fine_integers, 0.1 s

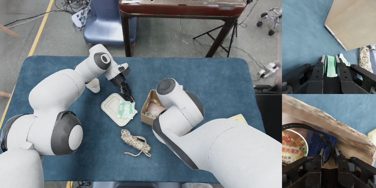R 450 -264 98, -9 -42 -90, 3 -91 42, 21. L 574 6 28, -62 -56 -55, -69 6 72, 18. Camera 252 -42 870, 39 -1 -92, 2 -100 1
45022,-26435,9753,26993,56,-1342,2101,57388,569,2750,16733,-13660,-1754,1807

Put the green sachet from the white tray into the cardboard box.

45406,-26499,9366,26906,11,-1409,2133,56272,478,2478,16917,-13532,-1688,1833
